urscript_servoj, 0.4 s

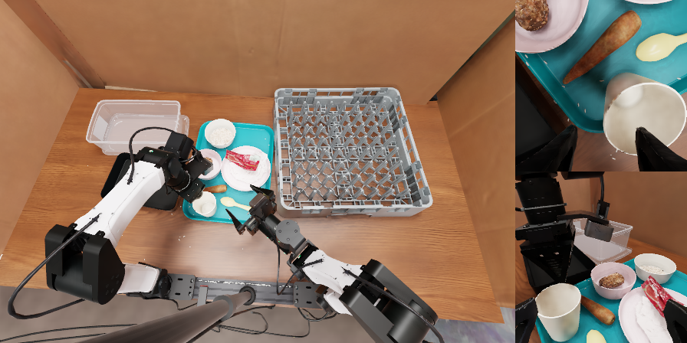R joints 47 79 11 62 -3 0, 241 19 182, 64 76 -9, 77 -64 0, 93. L joints -11 89 65 -61 6 21, 278 175 123, 5 -13 -99, -55 -83 8, 44. Camera 35 -36 872, 40 2 -92, 6 -100 1
servoj([0.8158, 1.3734, 0.1867, 1.0738, -0.0506, 0.0086]) # right
rq_move(1) # right
servoj([-0.1999, 1.5614, 1.1325, -1.0573, 0.1108, 0.3582]) # left
rq_move(134) # left

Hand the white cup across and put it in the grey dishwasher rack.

servoj([-0.2001, 1.5707, 1.0568, -0.9691, 0.1099, 0.3625]) # left
rq_move(137) # left
